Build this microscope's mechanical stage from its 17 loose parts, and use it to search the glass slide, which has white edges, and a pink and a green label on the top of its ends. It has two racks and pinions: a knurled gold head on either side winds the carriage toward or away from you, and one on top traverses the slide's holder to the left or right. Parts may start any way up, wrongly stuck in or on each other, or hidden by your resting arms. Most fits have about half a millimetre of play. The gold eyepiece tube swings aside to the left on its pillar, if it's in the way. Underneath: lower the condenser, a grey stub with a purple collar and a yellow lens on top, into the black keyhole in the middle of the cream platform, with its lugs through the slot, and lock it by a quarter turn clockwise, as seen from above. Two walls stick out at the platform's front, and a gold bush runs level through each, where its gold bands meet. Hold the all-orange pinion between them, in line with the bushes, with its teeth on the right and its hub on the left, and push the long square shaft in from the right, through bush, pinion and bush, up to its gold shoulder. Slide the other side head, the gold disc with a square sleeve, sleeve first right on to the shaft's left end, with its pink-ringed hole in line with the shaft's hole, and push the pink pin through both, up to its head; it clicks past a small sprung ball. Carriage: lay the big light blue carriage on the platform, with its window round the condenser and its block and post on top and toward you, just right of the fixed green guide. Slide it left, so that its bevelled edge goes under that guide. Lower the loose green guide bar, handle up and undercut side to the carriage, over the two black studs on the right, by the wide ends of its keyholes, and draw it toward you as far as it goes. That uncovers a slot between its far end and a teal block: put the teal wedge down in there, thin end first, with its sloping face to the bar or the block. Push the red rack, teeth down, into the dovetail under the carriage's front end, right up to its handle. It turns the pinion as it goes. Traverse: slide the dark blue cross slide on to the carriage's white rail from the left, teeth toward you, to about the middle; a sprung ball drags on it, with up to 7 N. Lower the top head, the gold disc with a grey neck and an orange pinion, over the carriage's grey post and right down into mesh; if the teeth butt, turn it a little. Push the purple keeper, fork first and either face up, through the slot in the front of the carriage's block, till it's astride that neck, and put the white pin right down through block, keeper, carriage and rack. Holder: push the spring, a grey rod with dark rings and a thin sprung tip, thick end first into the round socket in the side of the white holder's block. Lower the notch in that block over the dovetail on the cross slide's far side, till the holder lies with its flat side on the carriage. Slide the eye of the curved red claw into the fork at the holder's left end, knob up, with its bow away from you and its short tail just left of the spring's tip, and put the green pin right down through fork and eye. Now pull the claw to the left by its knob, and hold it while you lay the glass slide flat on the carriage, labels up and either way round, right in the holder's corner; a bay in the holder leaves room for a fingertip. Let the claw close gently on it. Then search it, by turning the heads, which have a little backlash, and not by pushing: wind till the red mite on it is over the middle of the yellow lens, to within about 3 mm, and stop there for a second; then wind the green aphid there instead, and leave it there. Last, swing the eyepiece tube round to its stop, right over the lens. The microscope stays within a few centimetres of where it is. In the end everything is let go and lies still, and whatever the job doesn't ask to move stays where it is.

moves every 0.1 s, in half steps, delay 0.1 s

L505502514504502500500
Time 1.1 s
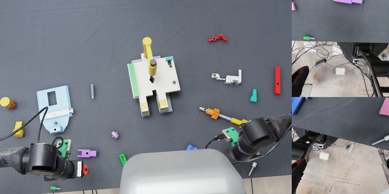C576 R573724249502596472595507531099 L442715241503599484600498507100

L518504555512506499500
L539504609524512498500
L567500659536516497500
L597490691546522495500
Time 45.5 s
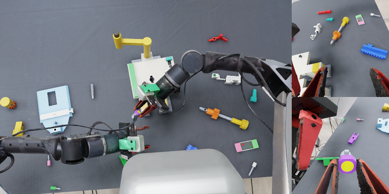C576 R494706288433549445447519582020 L503705268585549521507528404055

R503558550564456498490
R504550556560454498490
R508546559555456494490
R508538563551458491490
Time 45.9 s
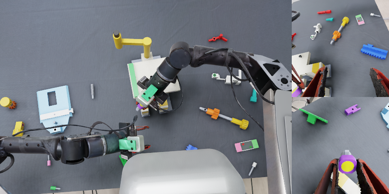C576 R496718298451574454421485560020 L503705268585549521507528404055

R510532563547458489490
R510526563543462489490
R512520559539464487490
R512514557535466486490
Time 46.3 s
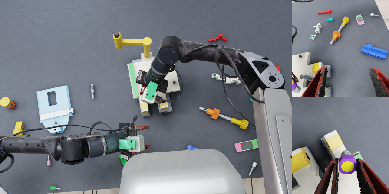C576 R500725310470590469406477526020 L503705268585549521507528404055

R510508555531468486490
R511504551527472486490
R511500547523476486490
R509498543519480485490
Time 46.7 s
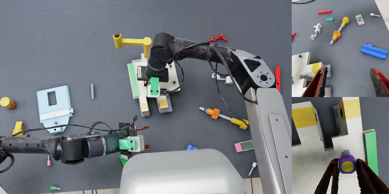C576 R504728322487598485401486496020 L503705268585549521507528404055

R507496537517482487490
R506494530513486491490
R506494524511490493490
R505496520509494493490
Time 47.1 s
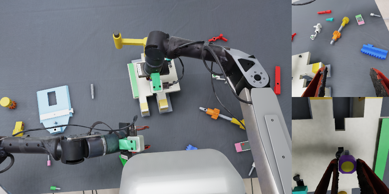C576 R505727327495600493401494485020 L503705268585549521507528404055

R501496512504496496490
R497496508
R500496506
R500498506
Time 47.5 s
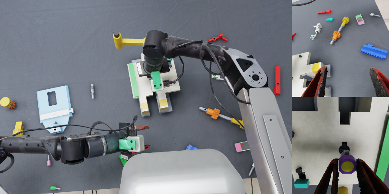C576 R506727329497600495402497482020 L503705268585549521507528404055

R500498504
R500498504
R500498504
hold
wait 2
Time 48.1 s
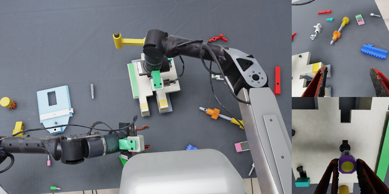C576 R506727329497600496402497482020 L503705268585549521507528404055

hold
R500508500
R500526498
R500532496500500498490
R499524492
R498510494
R500504498
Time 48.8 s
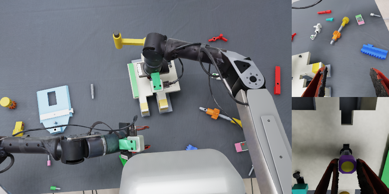C576 R506730329498600496402498482020 L503705268585549521507528404055

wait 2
R502504500
R500506500
R500508500
R500508500
R500508498
R500506500
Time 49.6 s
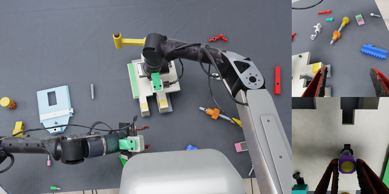C576 R506731329499600496402498482020 L503705268585549521507528404055

R498508500
R498508500
R496508498
R496510498
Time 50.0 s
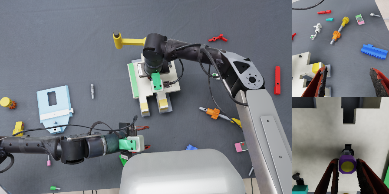C576 R506732330499600496402498482020 L503705268585549521507528404055

R496512498
R496512496
R496514496
R496514496
R496512496
R498514496
R498514496
R498512496
R498512496
R498512496
R498512496
R498512496
R498512496
R498512496
R498512496
R498512496
R498502494
R498494494
R498494494
R498494496
R498494496
R498494496
R500494496
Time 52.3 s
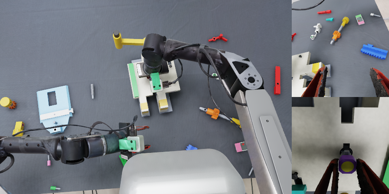C576 R506732330499600497402498482020 L503705268585549521507528404055

R500496500
R502496502
R502496502
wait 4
R500500500
R500504500
R500506500
R500508500
R500508500
R500510500500498498490
R500512500
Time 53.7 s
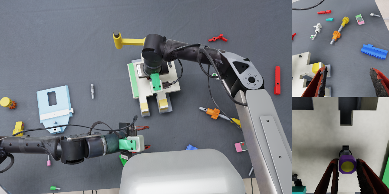C576 R506732329498600496402498482020 L503705268585549521507528404055

R500510500
R500510500
R500510500
R500508500
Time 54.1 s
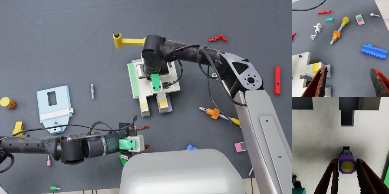C576 R506733329499600496402498482020 L503705268585549521507528404055

R500506500
R500506500
R500506500
hold
hold
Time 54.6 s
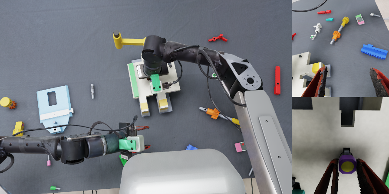C576 R506734329499600496402498482020 L503705268585549521507528404055

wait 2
R500502500
R500504500
R500506500
R500506500
R500506500
R500506500
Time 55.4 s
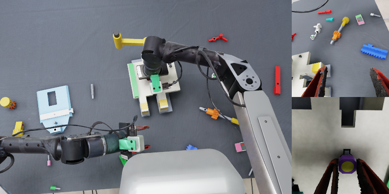C576 R506735329499600496402499482020 L503705268585549521507528404055

R502506500
R502506500
R502506500
R502506500
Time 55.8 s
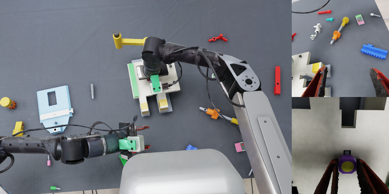C576 R506736329499600496402499481020 L503705268585549521507528404055

R502506500
hold
hold
hold
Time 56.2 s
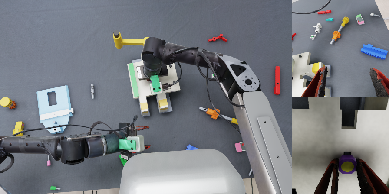C576 R506737329499600496402498481020 L503705268585549521507528404055

hold
R502498500502516500507
R502498502502530500500
R502498500500532500500
R502498500500534500500
R502498502500536500500
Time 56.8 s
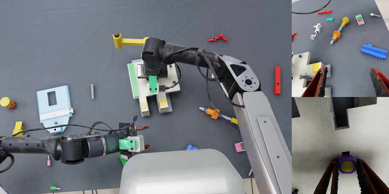C576 R506737329499600497400499501020 L503705268585549521507528404055

R502498502500534500500
R502498500502534502500
R500498500502534502500
R502498500500534500500
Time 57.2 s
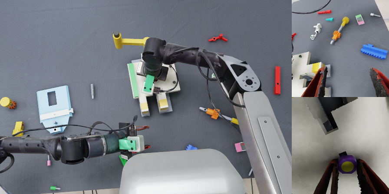C576 R506737329498600497404499527020 L503705268585549521507528404055

R502498500500534500500
R500500498500534500500
R500500498500534500500
R500500500500534500500
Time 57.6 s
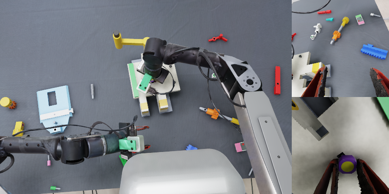C576 R506737328497600498414499551020 L503705268585549521507528404055

R500500500500534502500
R500500498502534502500
R500500498502532502500
R500500498500532500500
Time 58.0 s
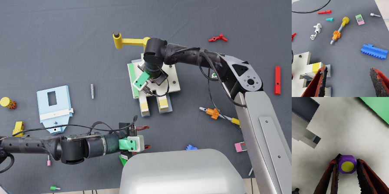C576 R506737328496600499429498571020 L503705268585549521507528404055

R500500498500534500500
R500500498500534500500
R500500498500534500500
R500500498500534500500
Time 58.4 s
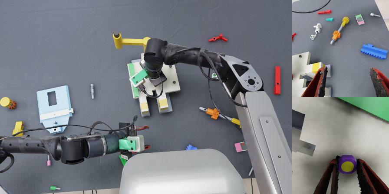C576 R506737328496600499450499586020 L503705268585549521507528404055

R500500498502532500500
R500500498502532500500
R500500498500534500500
R500500498500534500500
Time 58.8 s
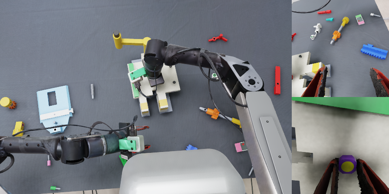C576 R506737328497600501473499596020 L503705268585549521507528404055

R500500498500534500500
R500500498502518500500
R500500500502506502500
hold
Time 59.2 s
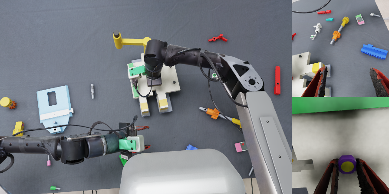C576 R506737327497600501490498599020 L503705268585549521507528404055

hold
R500500500500502500535
R498500500500502500535
R500498500500500500523
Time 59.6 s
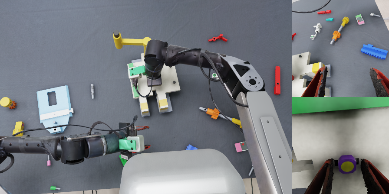C576 R506737327496600502490498600050 L503705268585549521507528404055

R498498498500500500505
hold
hold
hold
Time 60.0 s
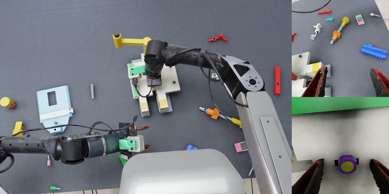C576 R506737327496600502491498600055 L503705268585549521507528404055

R500488500
R500476500
R502468502
R506464504
R508466503
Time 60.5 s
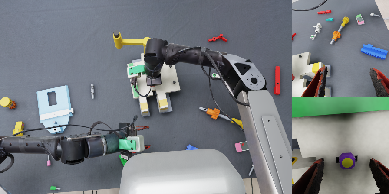C576 R506732327496600502490498600055 L503705268585549521507528404055

R506466502
R506468502502498498500
R504480502
R504492500
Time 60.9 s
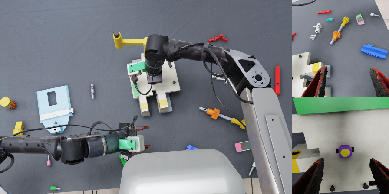C576 R506727327496600503489497599055 L503705268585549521507528404055

R504498500
R504498500
R504498500
R504498500
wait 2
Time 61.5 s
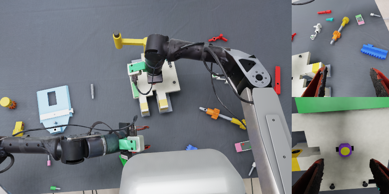C576 R506727327496600502489497599055 L503705268585549521507528404055

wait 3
R526496502496504504500
R574488501489512509500
R594486507489514509500
R565492511496510504500
R522498506
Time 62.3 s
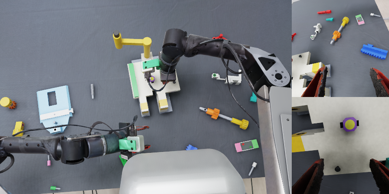C576 R521725328493600497497503600055 L503705268585549521507528404055

R490500495
R490500497
R492500497
R496500498
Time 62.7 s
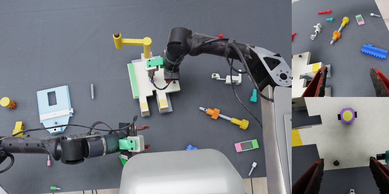C576 R520725328493600497496503600055 L503705268585549521507528404055

hold
R506504498500502502500
R528514500498504504500
R560528498496508506500
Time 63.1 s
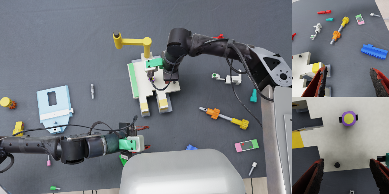C576 R520725327491600497496503600055 L503705268585549521507528404055

R599544493493514508500
R626554483491518509500
R648558474491522509500
R661558459489526509500
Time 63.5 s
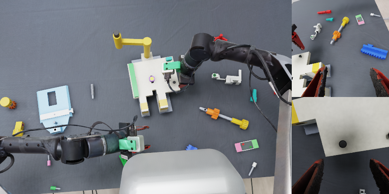C576 R536732325484598494504507600055 L503705268585549521507528404055

R668556444489526509500
R669550430491526507500
R662540415491528507500
R649528408494526506500
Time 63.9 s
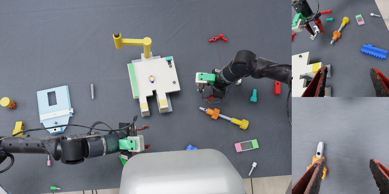C576 R564742313475596491518514597055 L503705268585549521507528404055

R635518409494524504500
R614510414496522504500
R591504424498520502500
R568502439498514500500
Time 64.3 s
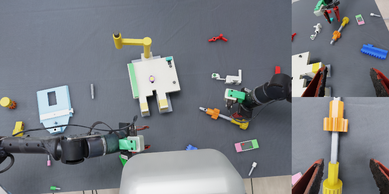C576 R586744296469595492532518593055 L503705268585549521507528404055

R543500461498510500500
R519500483
R508502495
R504502498
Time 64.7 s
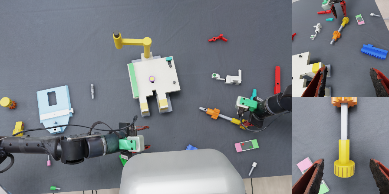C576 R593744290468595493537519591055 L503705268585549521507528404055

R502502498
hold
R502502498
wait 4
R498506500486498505473
R496512502473498510473
R497518510469502512485
